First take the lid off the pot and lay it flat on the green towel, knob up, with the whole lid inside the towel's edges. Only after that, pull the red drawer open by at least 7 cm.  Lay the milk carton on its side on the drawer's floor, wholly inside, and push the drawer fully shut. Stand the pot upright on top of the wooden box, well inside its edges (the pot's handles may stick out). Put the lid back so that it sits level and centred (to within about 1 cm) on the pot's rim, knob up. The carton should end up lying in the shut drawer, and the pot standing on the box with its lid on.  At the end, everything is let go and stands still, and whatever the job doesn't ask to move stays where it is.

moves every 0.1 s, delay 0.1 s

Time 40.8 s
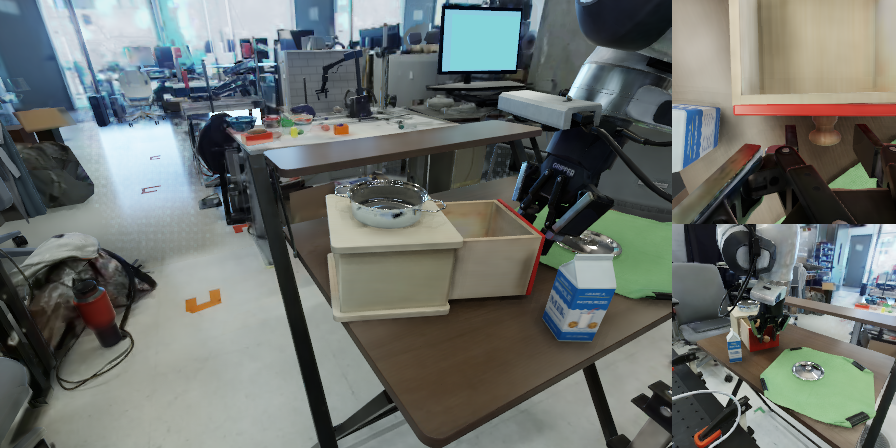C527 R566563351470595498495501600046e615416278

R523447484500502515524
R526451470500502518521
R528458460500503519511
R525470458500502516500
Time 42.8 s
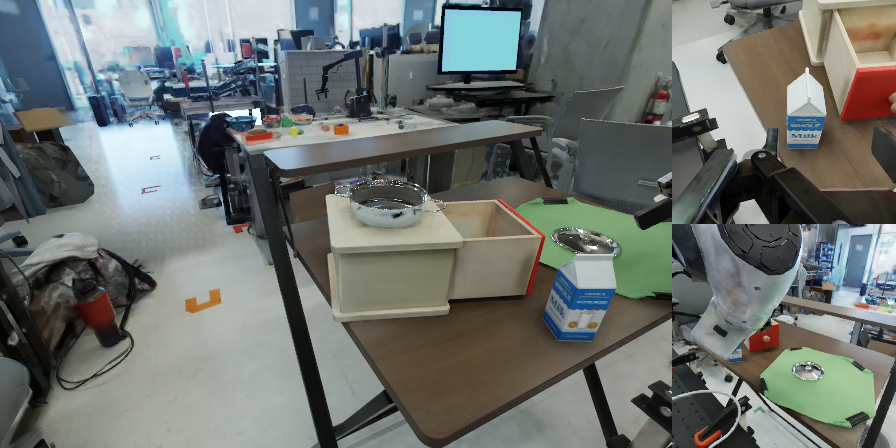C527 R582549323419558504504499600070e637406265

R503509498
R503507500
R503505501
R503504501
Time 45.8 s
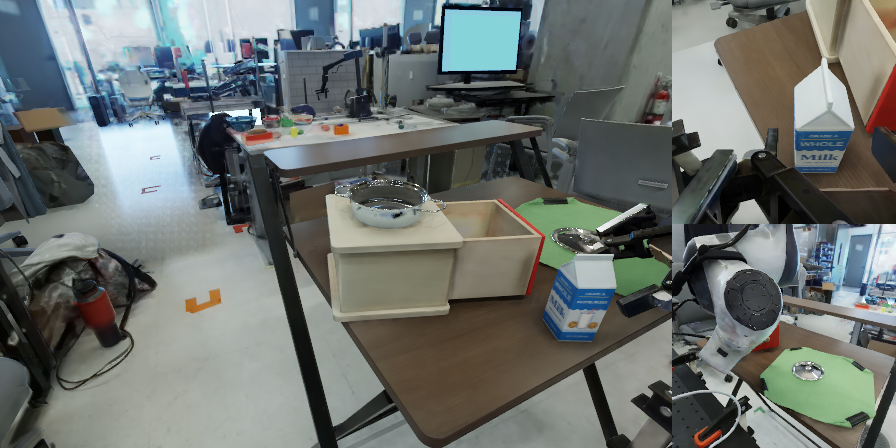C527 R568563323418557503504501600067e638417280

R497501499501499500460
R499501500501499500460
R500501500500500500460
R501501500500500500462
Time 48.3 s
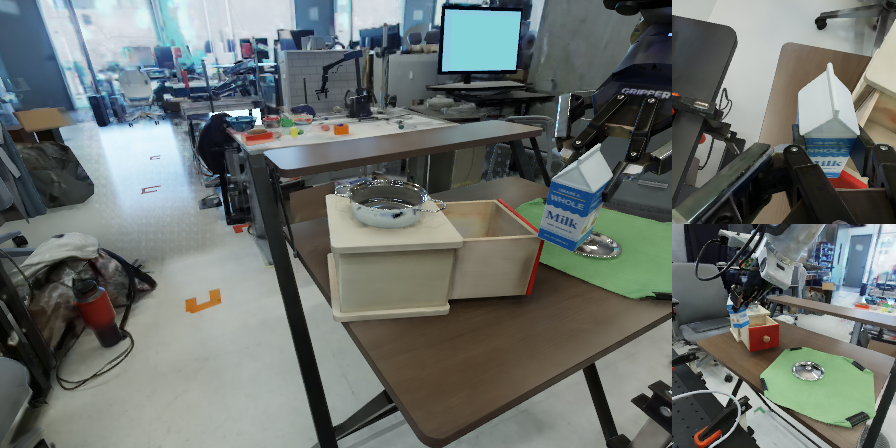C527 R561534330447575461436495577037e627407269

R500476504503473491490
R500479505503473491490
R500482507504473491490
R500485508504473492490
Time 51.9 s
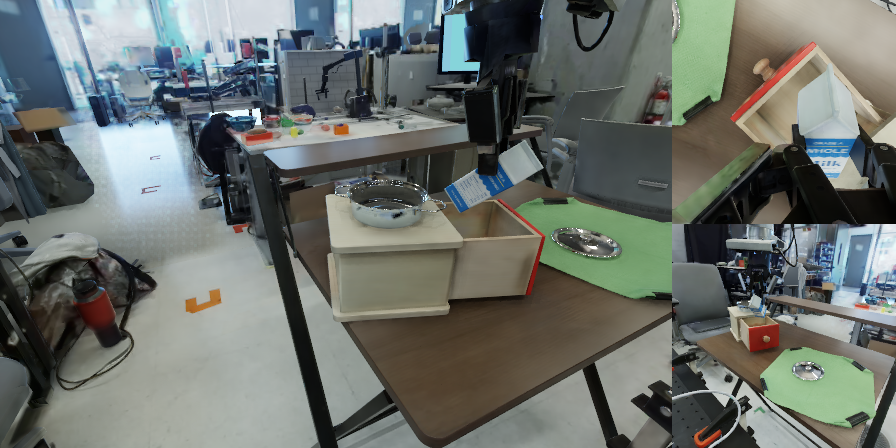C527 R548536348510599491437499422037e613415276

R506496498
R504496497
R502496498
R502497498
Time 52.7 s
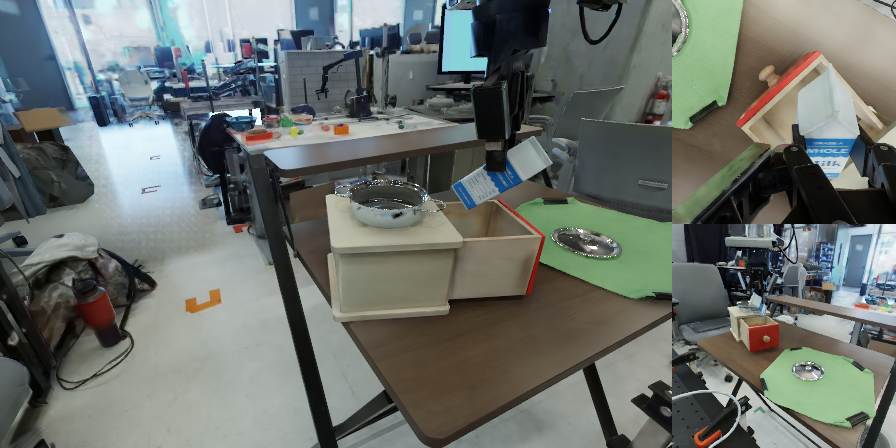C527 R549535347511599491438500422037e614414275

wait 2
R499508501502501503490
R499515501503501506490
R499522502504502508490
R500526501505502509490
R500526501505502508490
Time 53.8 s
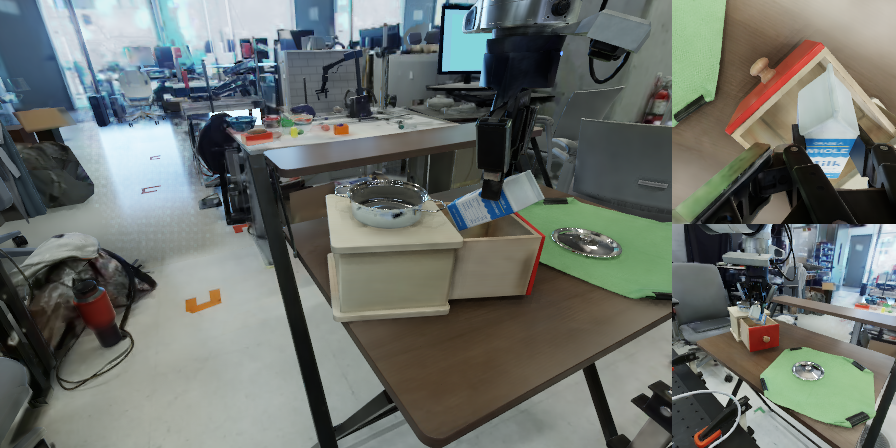C527 R549545347498600499437498422037e616414275

R494522503510501511490
R493521503510501512490
R493521502509502512490
R494521502508502510490
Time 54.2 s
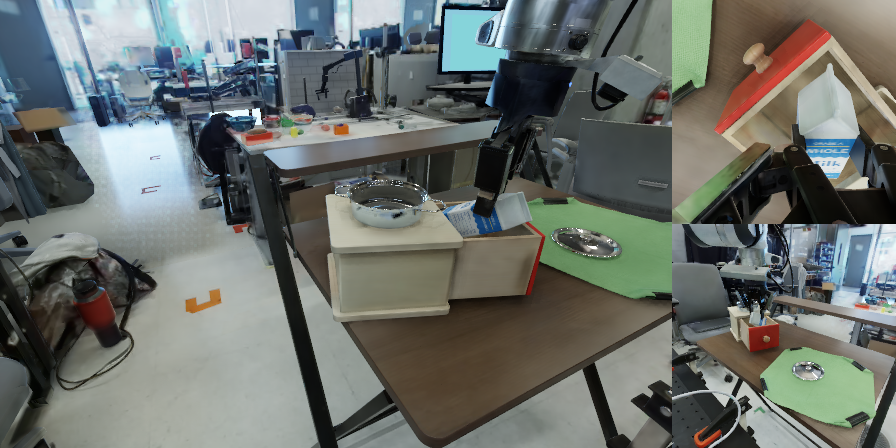C527 R547550347488599508438499422037e617414276

R496521502507502509490
R496520503505502507490
R495520503504503506490
R494518504504503505490
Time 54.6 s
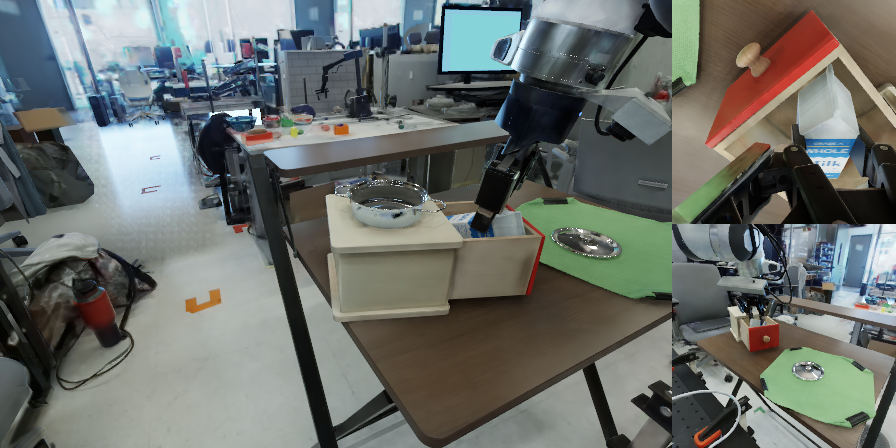C527 R547555347481597513438499421037e617416278

R492517505503503505490
R492514504502502504490
R493511504502502503490
R494508504502502502490
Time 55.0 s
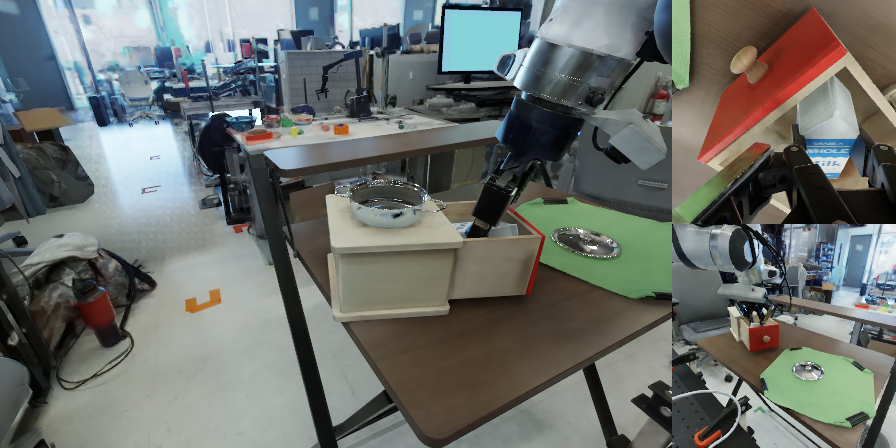C527 R547559347479597515438498422037e617418280

R494506504502502502490
R494505504501502502490
R495504504
R495505504501502501514
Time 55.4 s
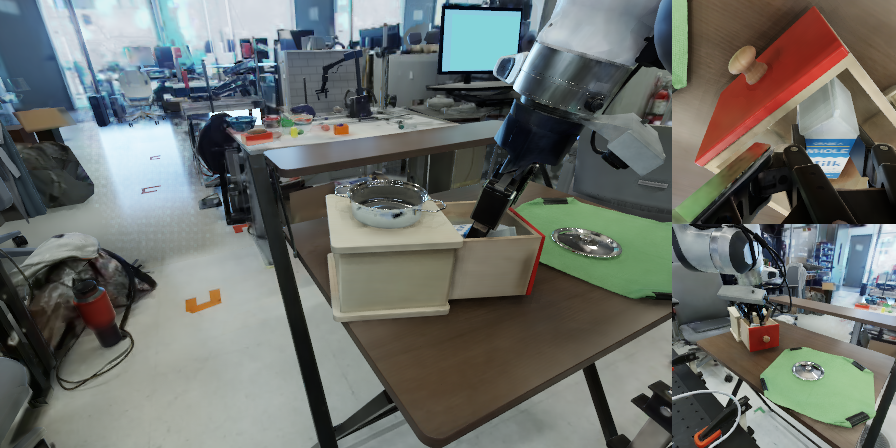C527 R546559348478596515438498422037e616418280

R496505504501502501508
R496504503501501501508
R497502503
R498500503
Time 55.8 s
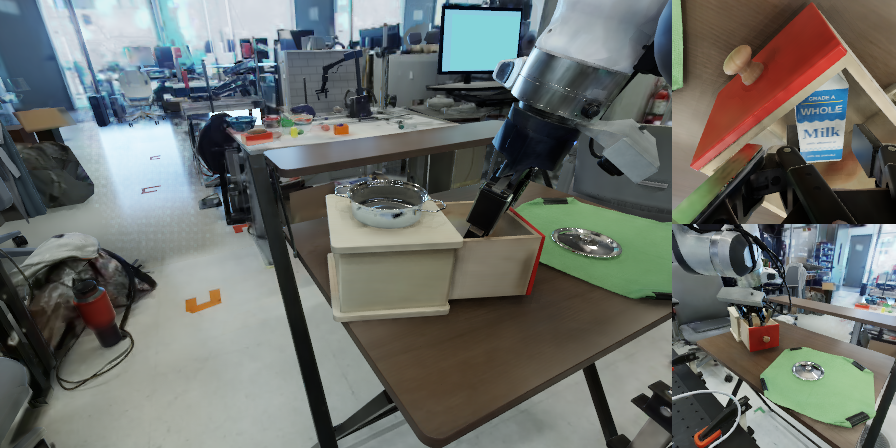C527 R545560348477596517437498423044e615419281

R500500503
hold
hold
hold
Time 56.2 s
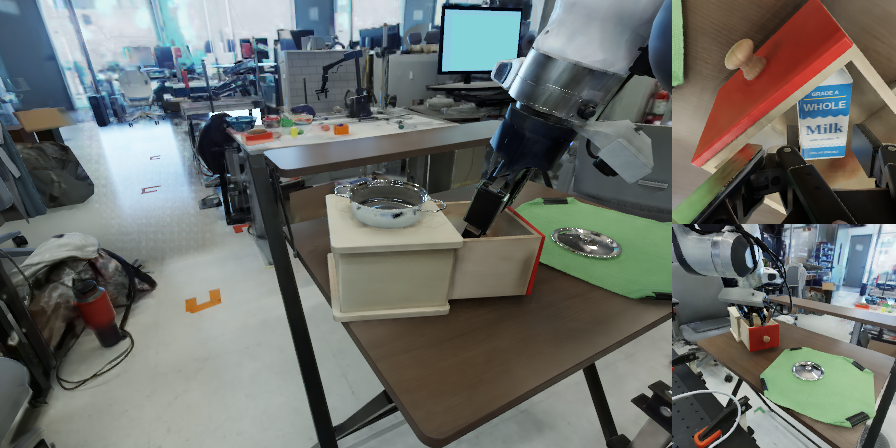C527 R545560349477596517437499423044e615419281

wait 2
R501495499
R501490499
R501480499
R502471499
R506458497498497497500
R512449496497495495500
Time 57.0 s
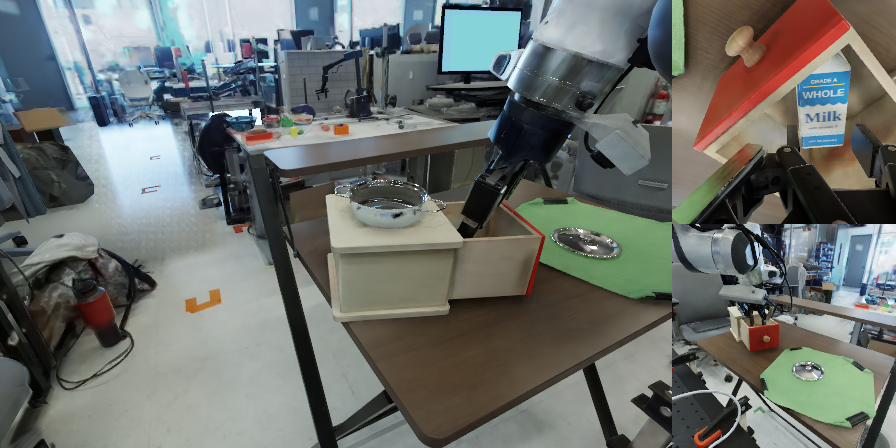C527 R544556350476596517437498422044e617417280

R518448495495488491500
R521452494494483489500
R522458493493480487500
R521464493493478487500
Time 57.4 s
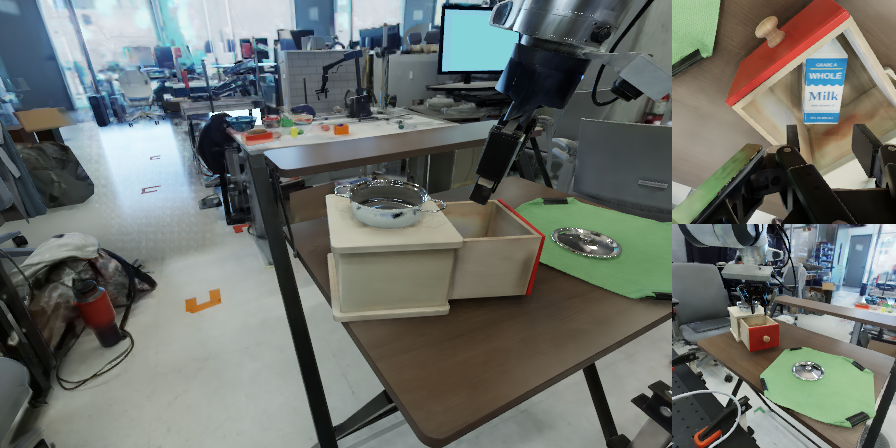C527 R548543351484598511447501415044e622412274

R514474493494484491500
R508483492496490495500
R505490492497494498500
R504494491497496499500
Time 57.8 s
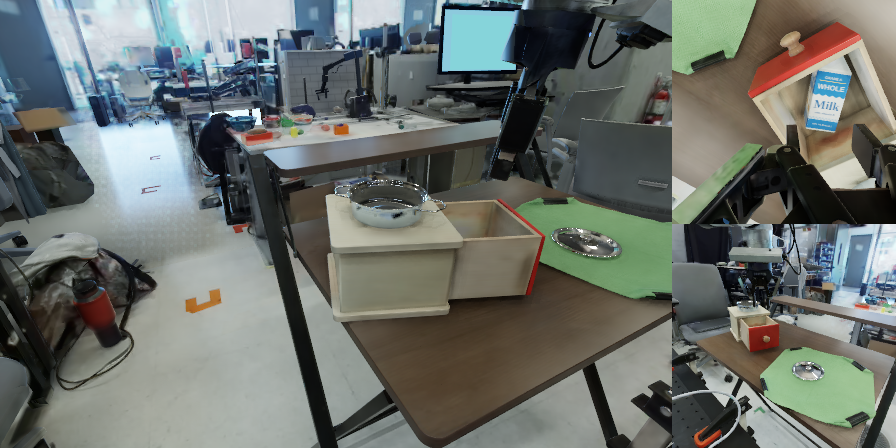C527 R551538351490599507457502410044e623410272

R504494492497497500500
R503494492497498500500
R503494494
R503495496
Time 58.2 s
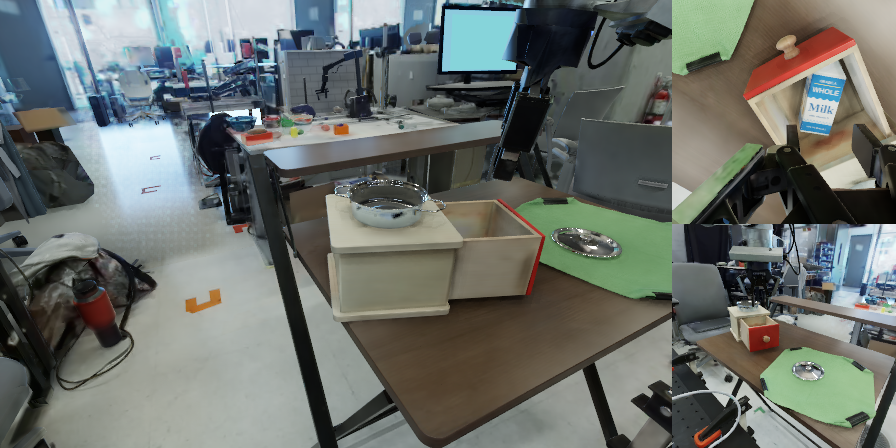C527 R551537349490599504459500409044e623410271

R502496497
R501498498
R501500498
R501502498
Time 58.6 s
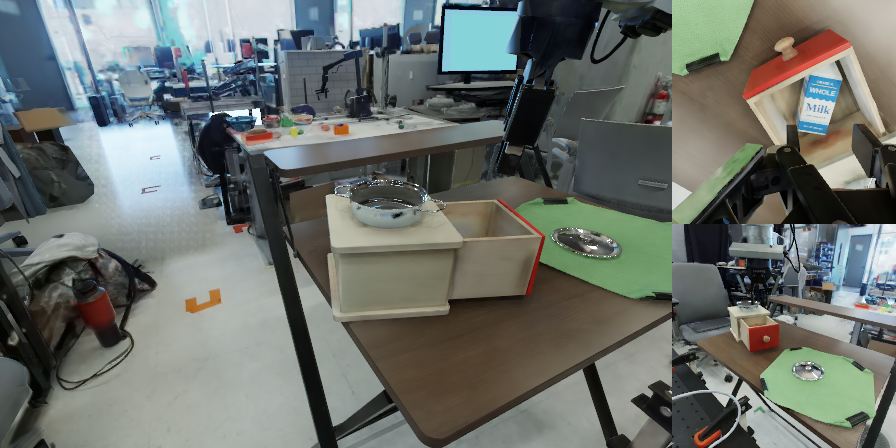C527 R551536349490599504460500409044e623409271

R501502498
R501501499
hold
hold
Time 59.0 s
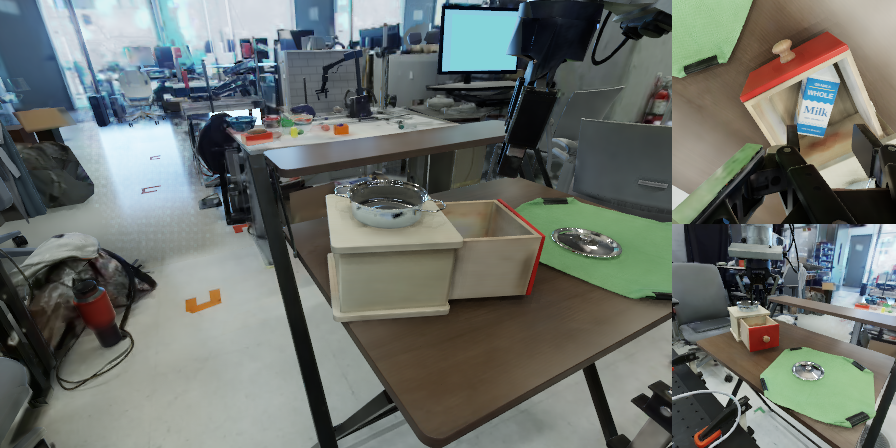C527 R552537348491600503460499409044e623409271

hold
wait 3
R513503502501494500462
R527505504500487500462
R540507506500481500465
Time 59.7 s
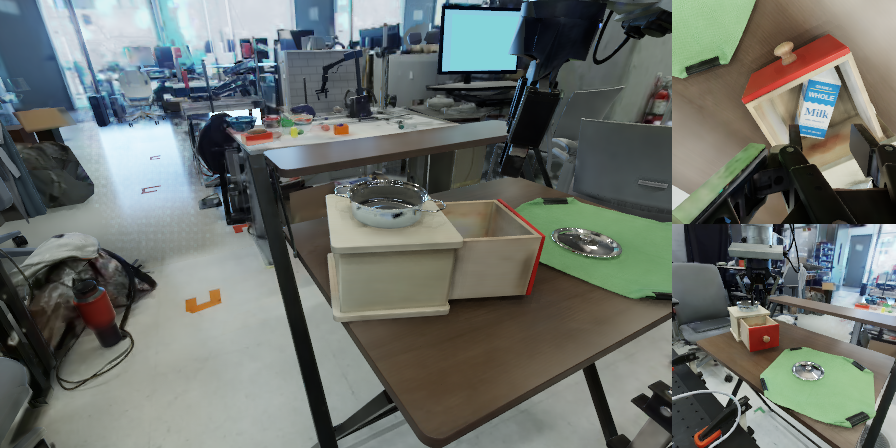C527 R554537349491600503464500407031e625409270

R546509508500478500476
R536507506500482500487
R529516504501483501500
R522524502501482501500
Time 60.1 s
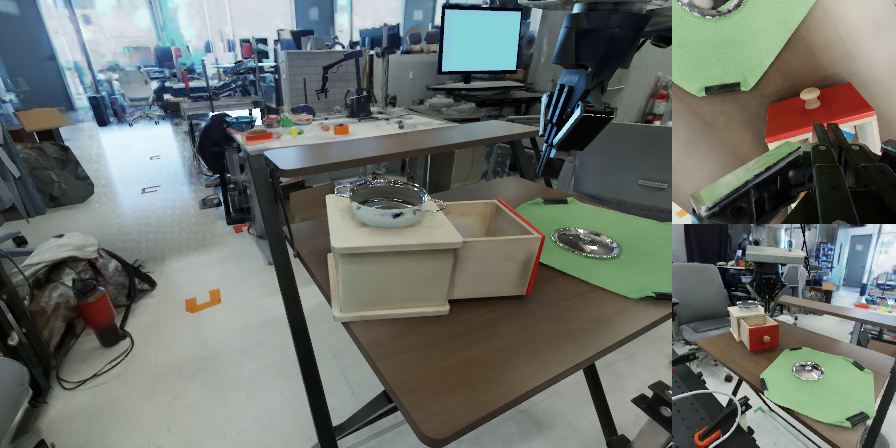C527 R569540351492600501481500402007e630409270

R519529502501482501500
R512539503500485501500
R507547506500488501500
R502554506500490501500
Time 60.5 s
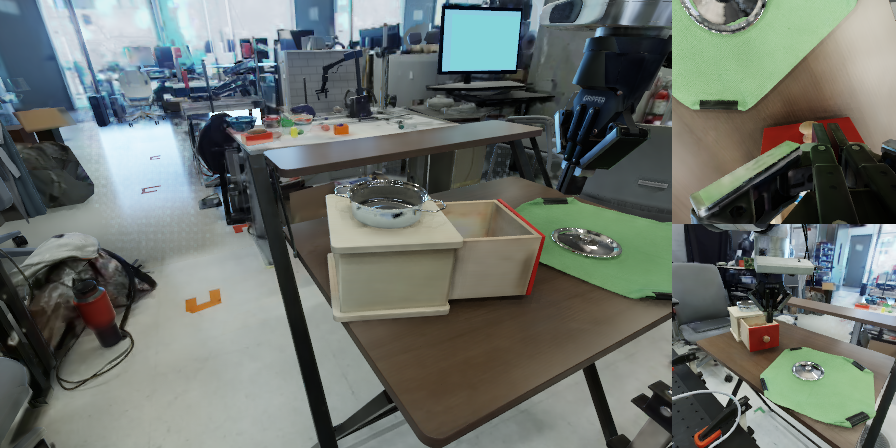C527 R575547350492600500496499400007e632411273

R497545506501492501500
R488545507501492501500
R481546508501492501500
R482536510501494500500
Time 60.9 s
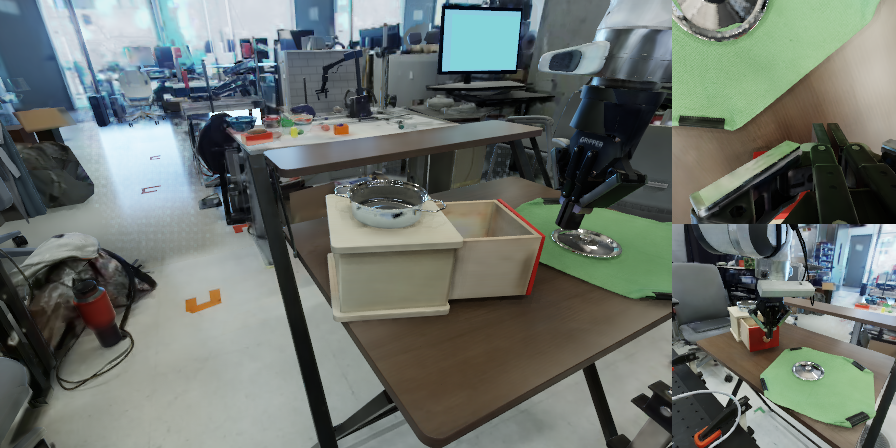C527 R575559349491600499502499400007e633416279

R475526509501496500500
R470517510
R460511509
R453510508
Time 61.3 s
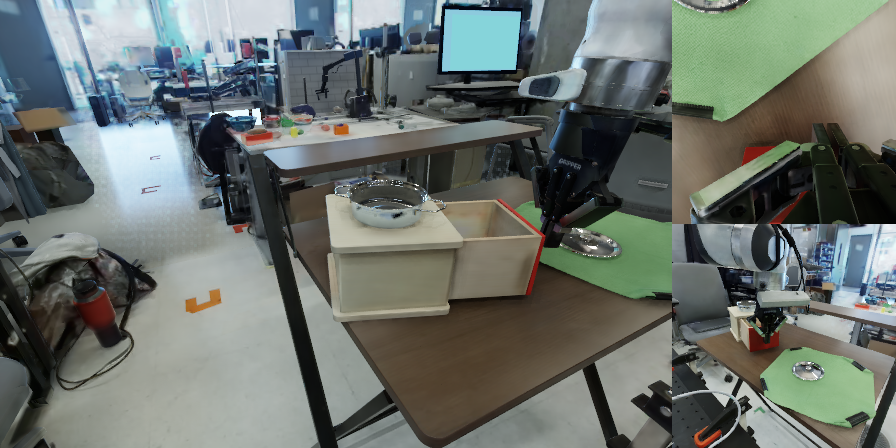C527 R569563348490600499506499400007e630420284

R449510506
R449511505
R463512506
R468513506
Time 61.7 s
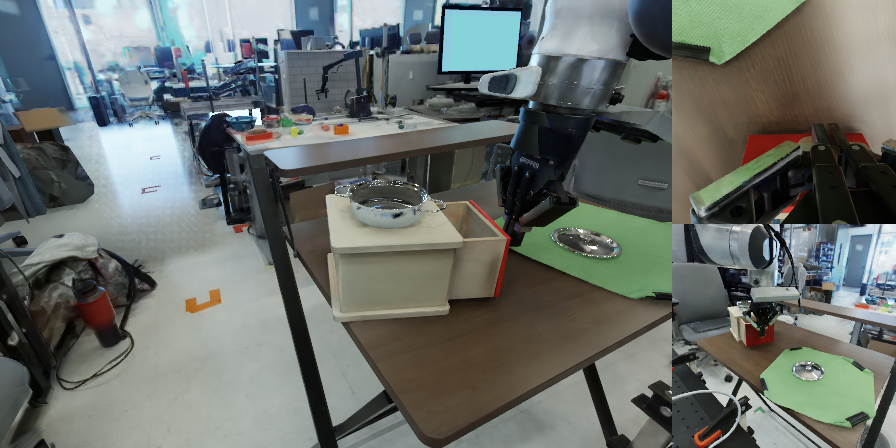C527 R555562348489599500506501400007e625422285

R472514507
R474514507
R476514507
R479514506
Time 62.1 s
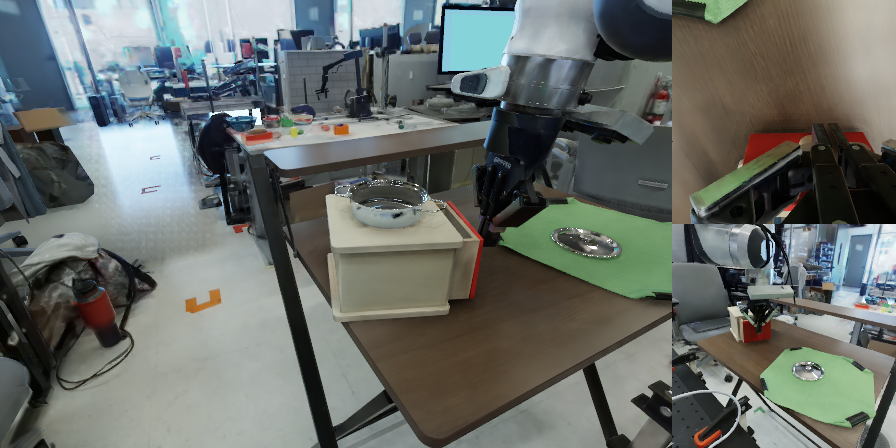C527 R548562348489599500506500400007e621424286

R482514506
R485514506
R486514506
R487514506
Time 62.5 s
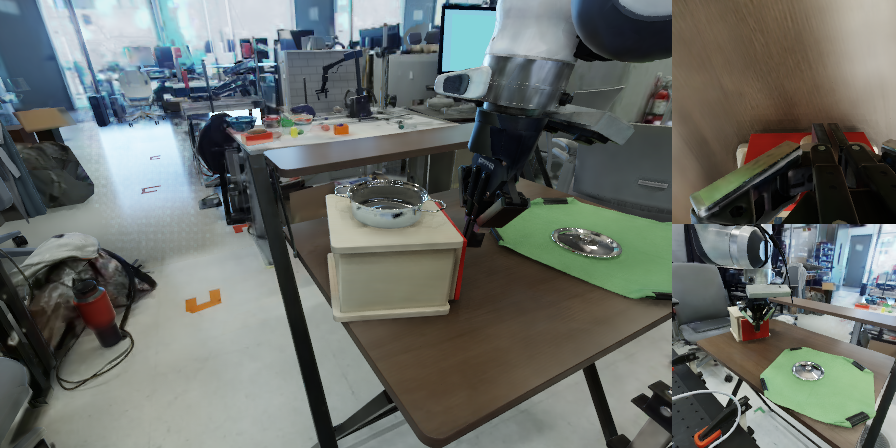C527 R544562348489599500506500400007e619425287

R487514506
R487514506
R490514506
R493515506
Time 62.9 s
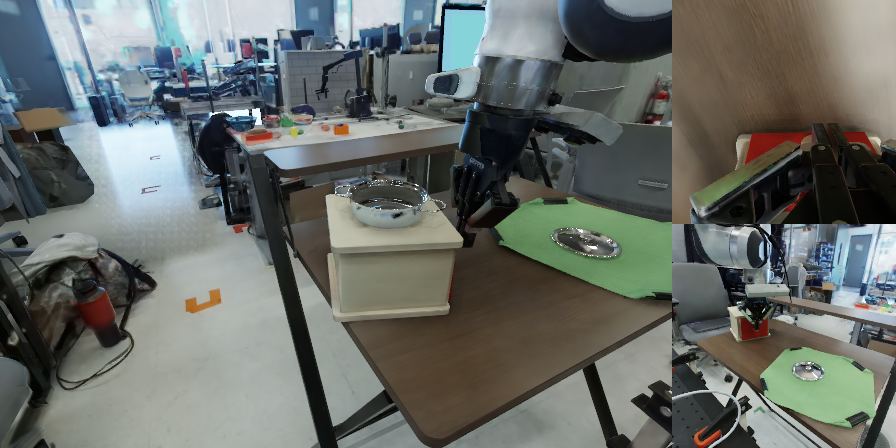C527 R541562348489599500506500400007e618426287

R495515506
R497514506
R497514505
R497514505
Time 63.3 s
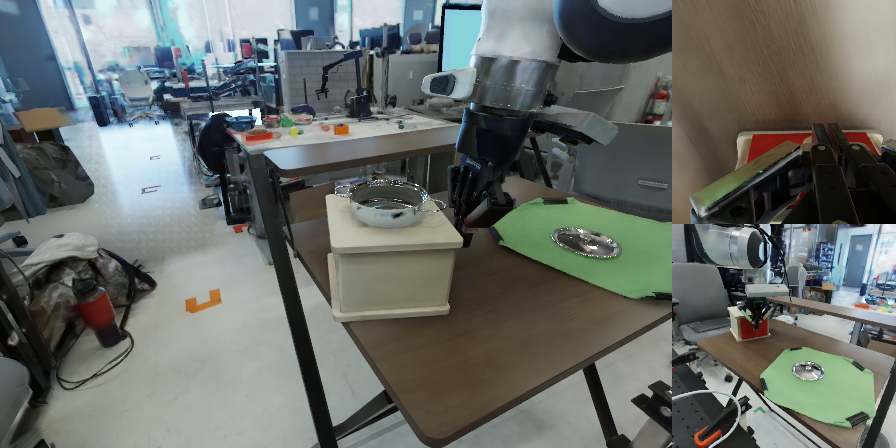C527 R541562348490599500506500400007e617427288

R496513504
R496510502
R496505501
R497500501
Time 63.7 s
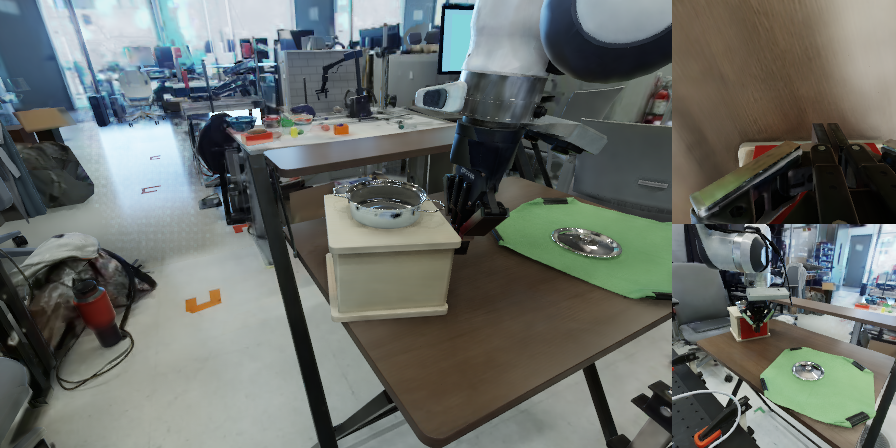C527 R540566349492600499506500400007e616429289

R498497501
R499496500
R500496500
R501497499
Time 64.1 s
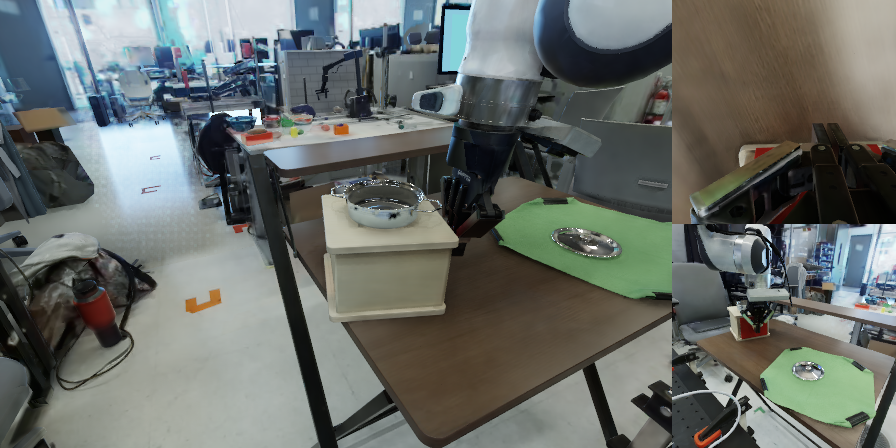C527 R540566350492600500506500400007e616429290

R501497499
R501497499
R501497499
R501497499
R501497499
R508495499
R514492499
R525481501499503500500
R535471501499505499500
R545474504498507499539
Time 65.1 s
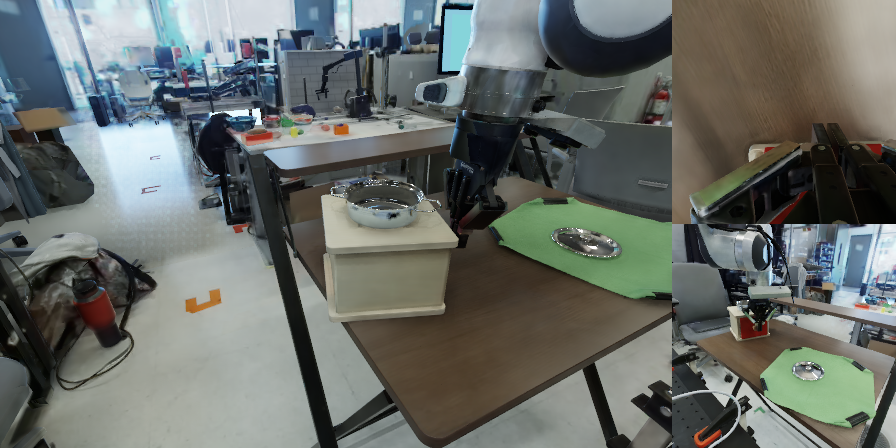C527 R543562352491600501503502400007e618427288

R552480505498507498539
R554489505498507498536
R553495504497506498526
R553497505497506498516
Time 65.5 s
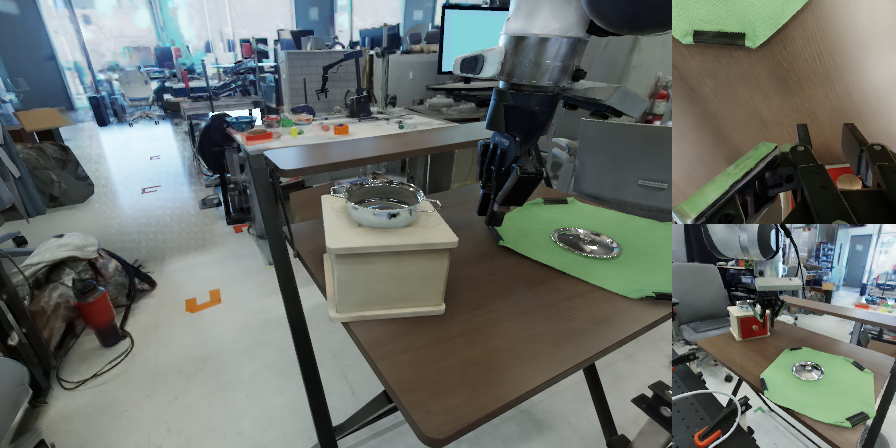C527 R557557357494600502494502400040e623422285

R552498506497506498506
R552497508498507498500
R553497508498507498500
R552497508498507498500
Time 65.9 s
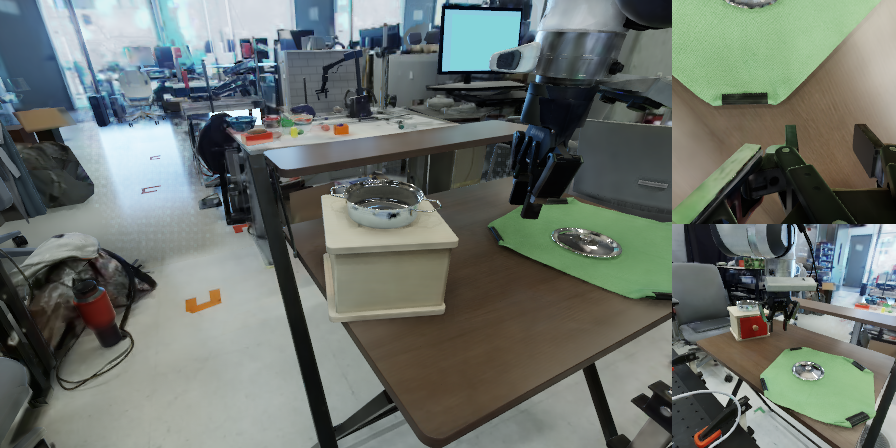C527 R570556362496600502486502401046e628420284

R552497508497507499500
R552497508497506499500
R552497509497506499500
R552498510498507498500
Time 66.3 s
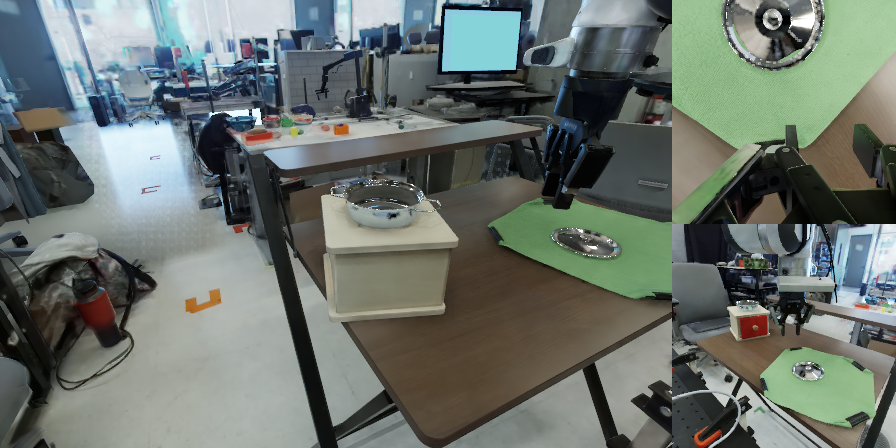C527 R585555366497600502477501403046e632419282

R548498510498506498500
R542499509498505499500
R534499507497504500500
R523500504497502500500
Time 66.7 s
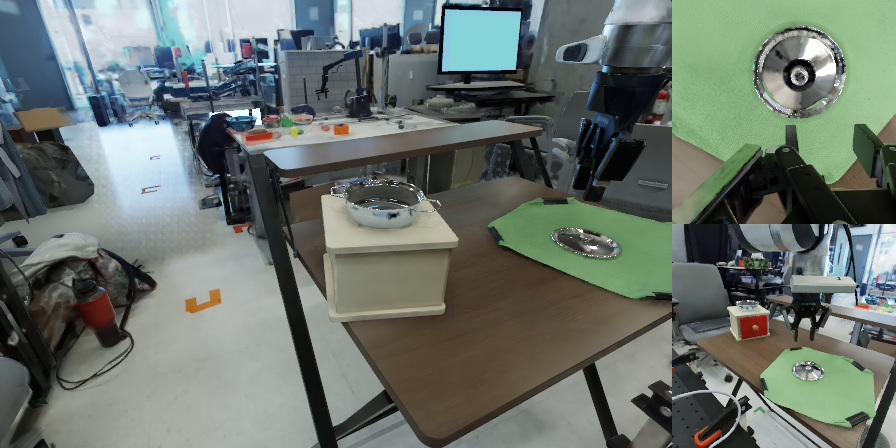C527 R597554370500600502470502405046e635419282

R516507501497502500500
R510512500
R508516499
R507518499498501501500
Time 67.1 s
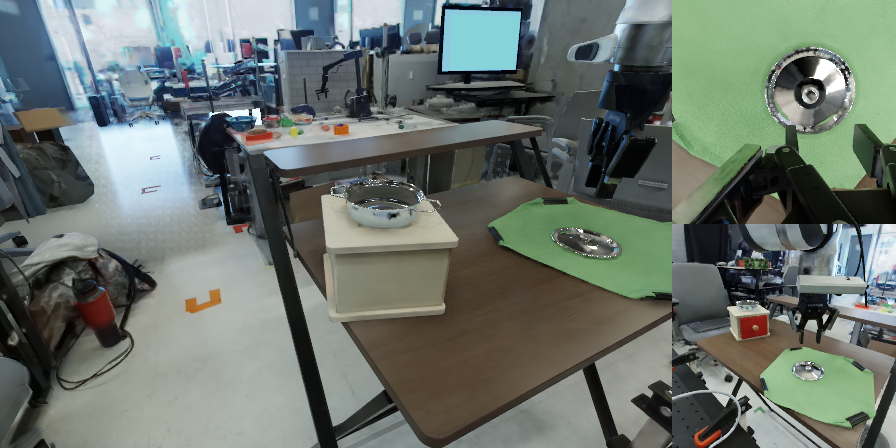C527 R601554371500600502468502405046e637419282

R506519500
R505519501498501501500
R504519503
R503519505500501501500
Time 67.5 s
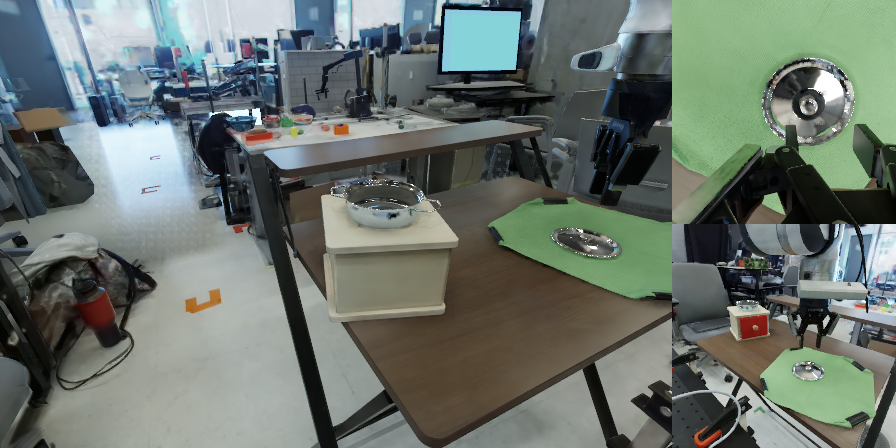C527 R603557370501600500467500406046e637420283

R502517505
R501515505
R501512505
R501510505
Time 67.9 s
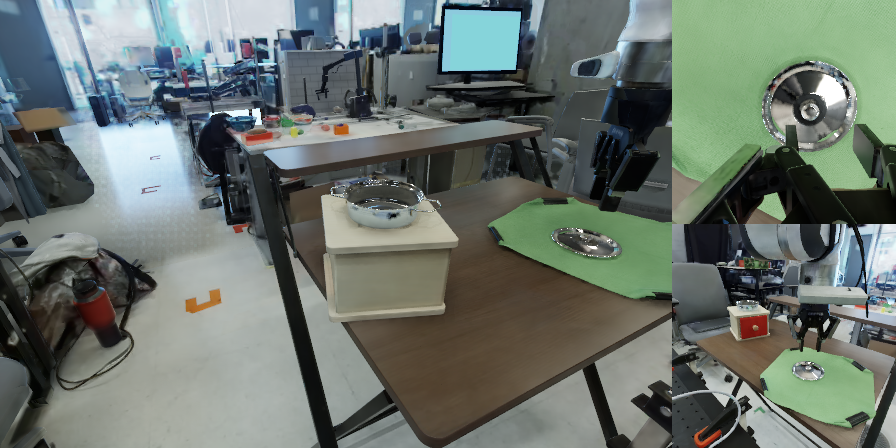C527 R603559370500600500467500406046e637421283

R501510505
R501510504
R501509503
R500507503
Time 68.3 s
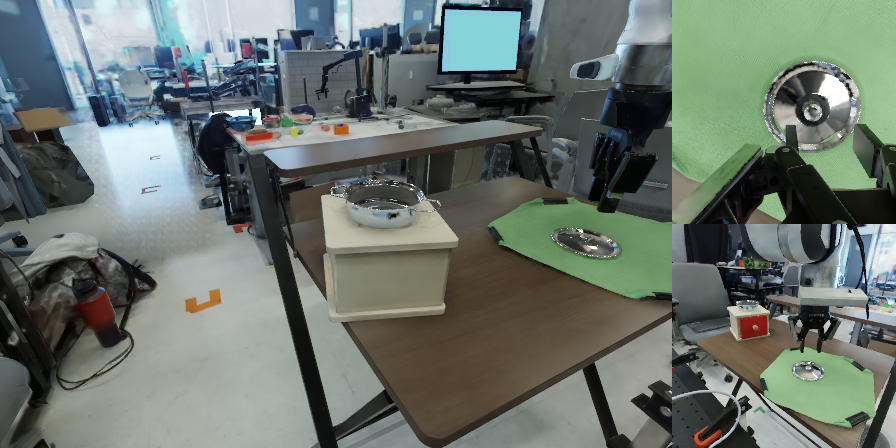C527 R603560370500600500466500406046e637422284

R500504502
hold
hold
R500498500
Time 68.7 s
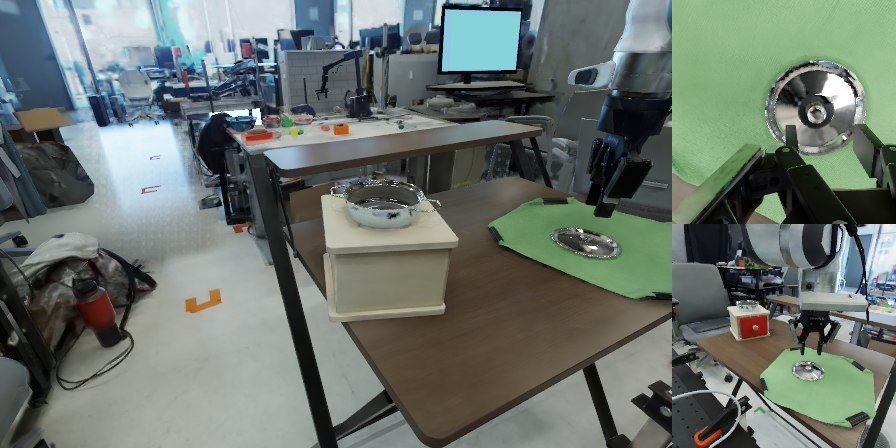C527 R603562371499600500466500406046e637423285

R501498499
R501498499
R501499499
R501499499
R501499499
R501499499
R501499499
R500508499
R498517499
R497524499
R496530499
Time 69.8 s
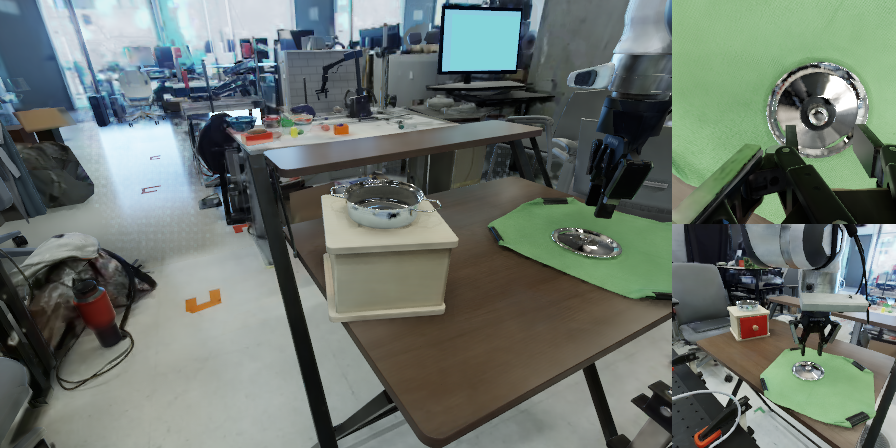C527 R604564371500600500467500405046e637424286

R496530500
R496528502
R497523504
R497519505
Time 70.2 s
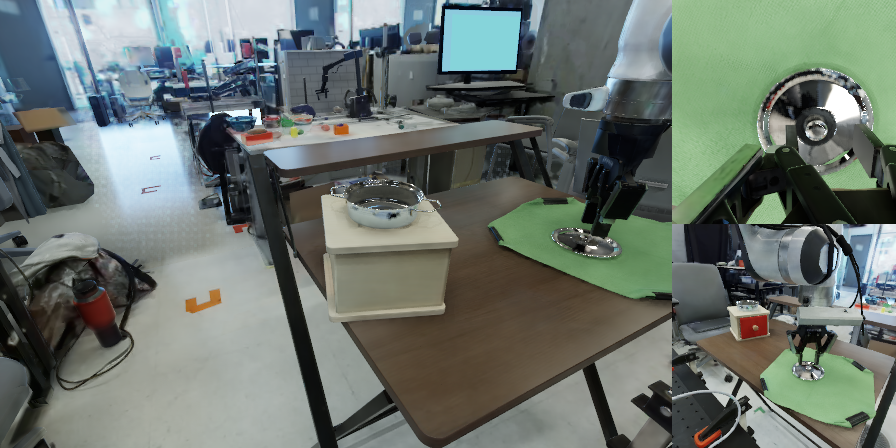C527 R603571370500600500468500405046e636428289

R497514505
R497511505
R496508504
R497506504
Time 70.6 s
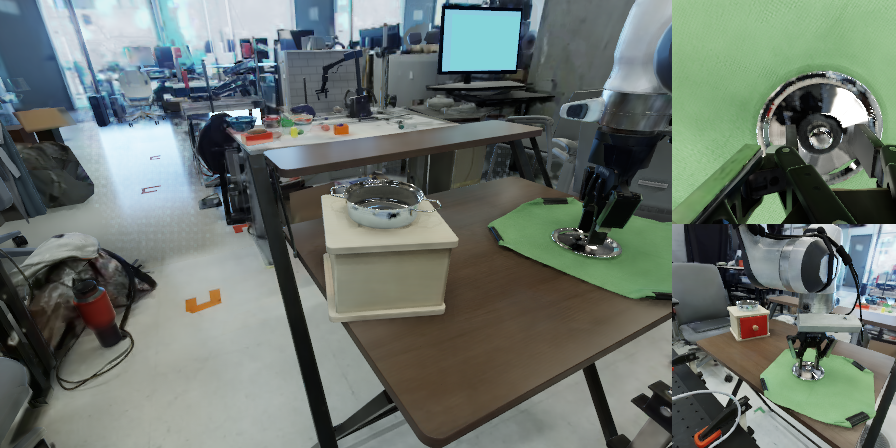C527 R603574370500600500468500405046e636430290

R497505503
R497505503
R497505502
R497505502
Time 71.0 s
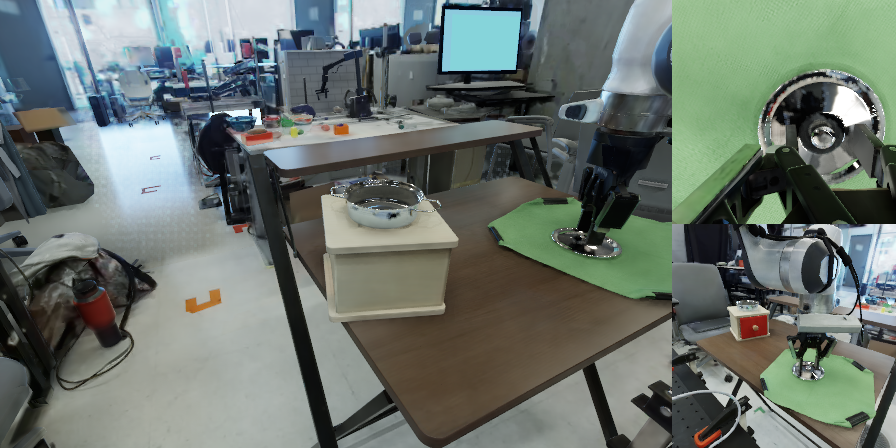C527 R603574370500600500467500406046e636430291

R498504501500501500460
R499502501500501500460
R500500501500501500460
R500500500499500500468
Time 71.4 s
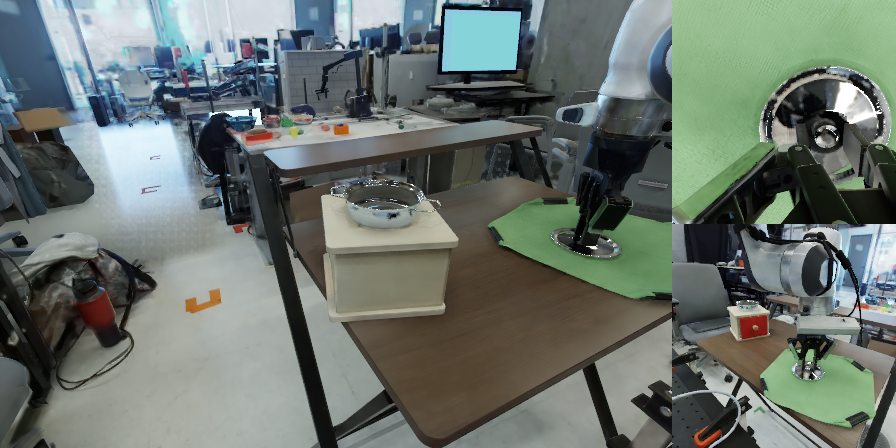C527 R603575371500600501466500406022e636431291

R500500499499500500478
R501500498499500500482
R501500498499500500482
R501500498499500500482
R501500498
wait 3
R500495498
R500490498499502500490
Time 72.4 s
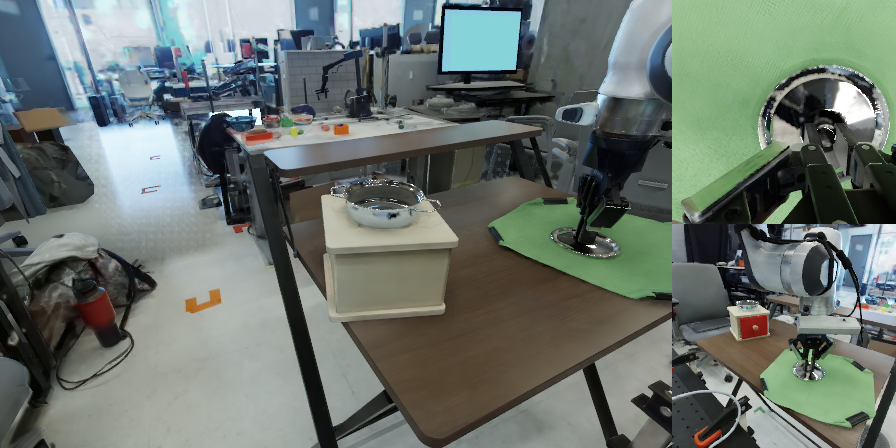C527 R603575371500600500466500406018e636431291

R500480499500503500490
R499470499500505500490
R491456497500510500490
R482445493500514500490
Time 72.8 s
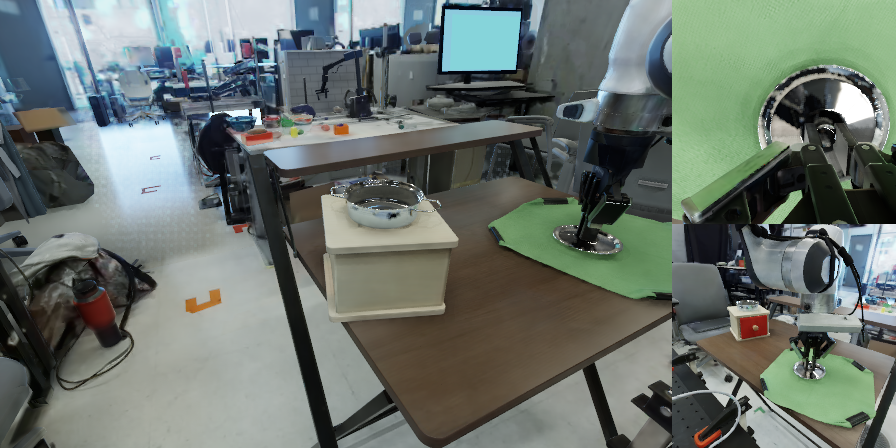C527 R603572372500600500462500407018e635429290

R470447489500517500490
R462454484500518500490
R461465480500517500490
R459470479500518499490
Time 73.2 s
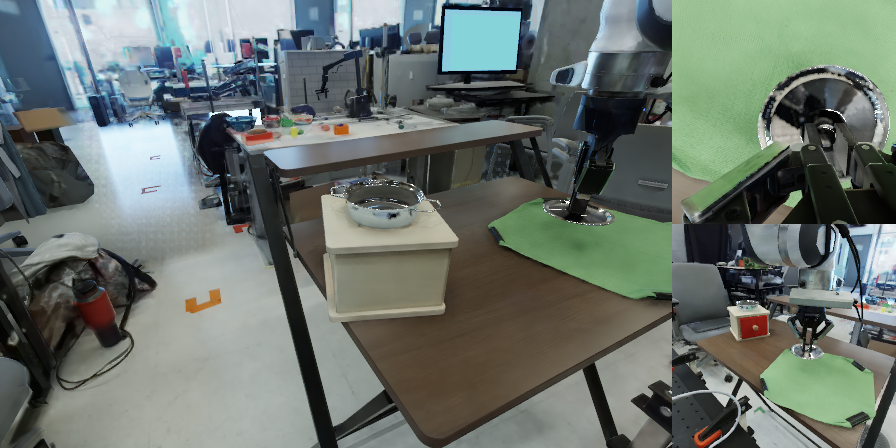C527 R593560371499600500447499415018e631423286

R460472479500519499490
R464473481500518499490
R464471482501518499490
R464471483501519499490
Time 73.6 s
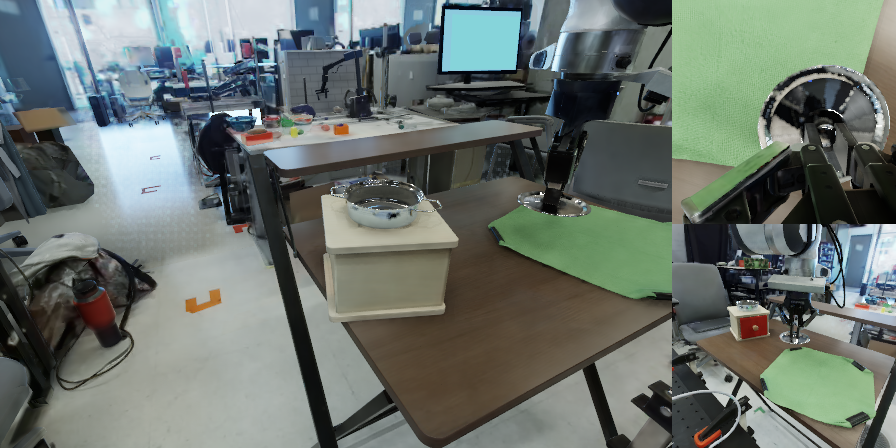C527 R579554368500600499433499425018e625420283

R466471484501519499490
R465471484501519499490
R465471486501519499490
R467472488501518499490
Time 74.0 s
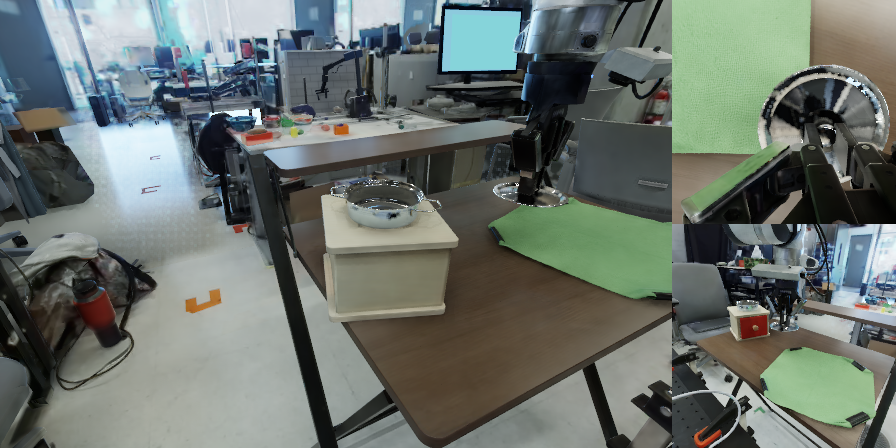C527 R567549364500600499421499439018e620418280

R465471489501519499490
R464471490500519499490
R465472490500519500490
R464472491501519500490
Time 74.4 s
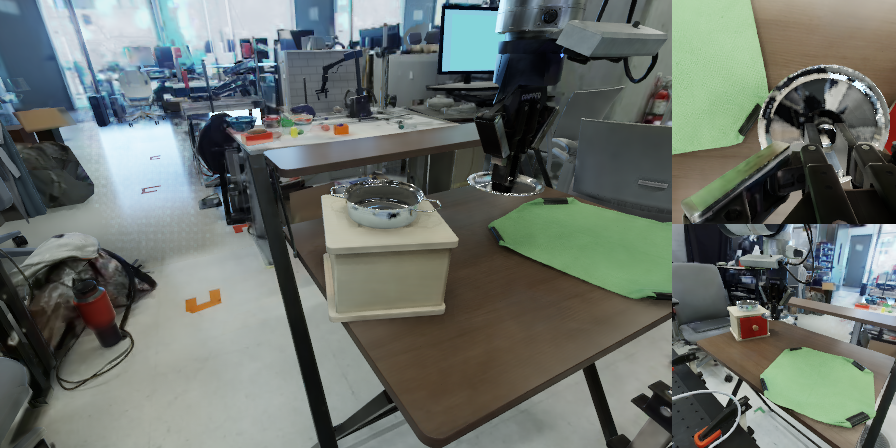C527 R555543360500600499411499454018e615416278

R464472491501519499490
R466473491501519499490
R464472490500519499490
R463472490500519500490
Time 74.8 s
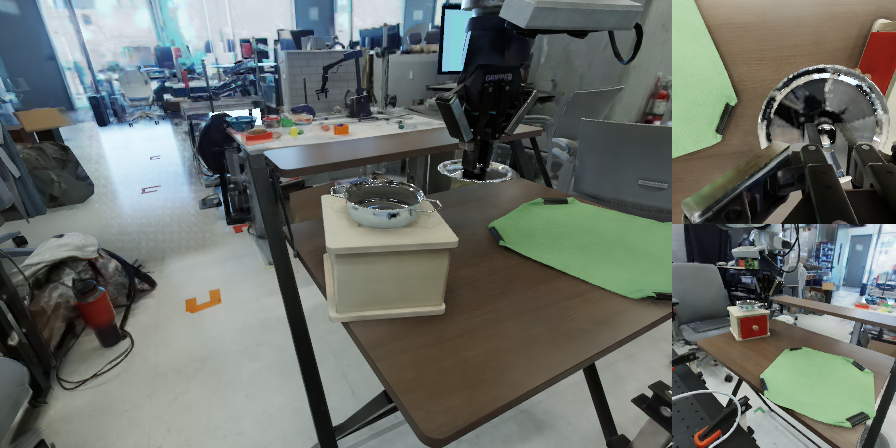C527 R543537358500600499404500471018e610416276

R465473491500518500490
R464474492501519500490
R466475493501518499490
R469478493500517499490
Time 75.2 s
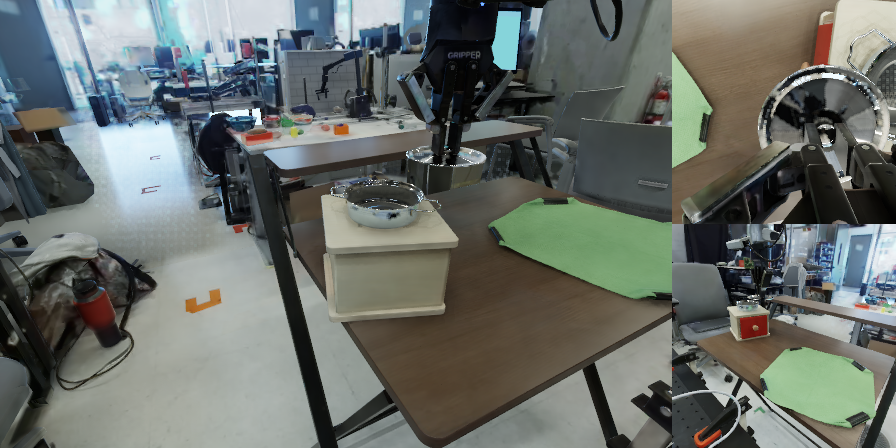C527 R532531355500600500401500488018e605416274

R474482495500514500490
R478491497500511500490
R482499499500509500490
R485504499499507500490
